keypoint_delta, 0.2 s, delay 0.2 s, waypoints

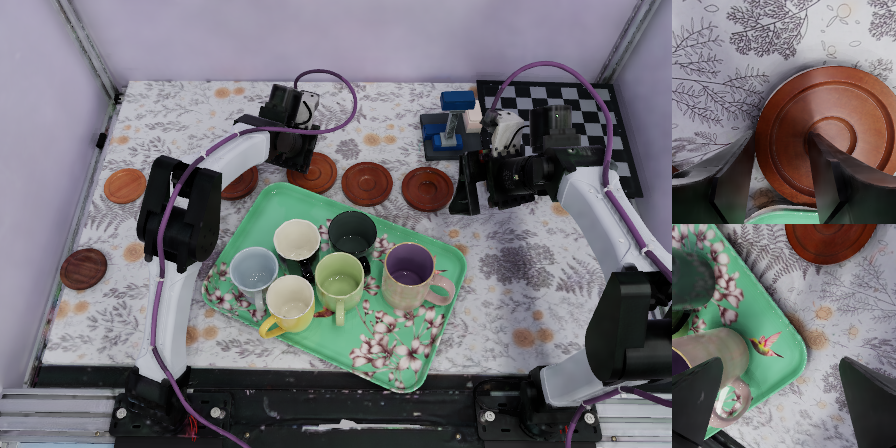R 223 792 510, -50 75 44, 86 33 40, 89. L -105 923 698, 20 82 54, 94 0 -35, 38. Camera 948, -2 86 51, 100 2 0

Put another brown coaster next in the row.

R500500500500500500500500500 L499501499518501495483500508
